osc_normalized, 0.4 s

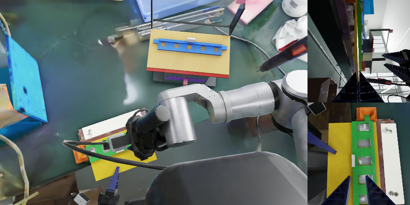R 235 105 101, -8 53 -84, 99 17 1, 27. L 164 157 24, 94 -33 0, 0 0 100, 3. Camera 152 36 919, 24 -4 -97, -15 -99 0

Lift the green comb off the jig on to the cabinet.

[-0.039, 0.036, -0.042, -0.004, 0.005, 0.003, 0.58, 0.000, 0.001, 0.001, 0.001, 0.000, -0.004, 1.00]
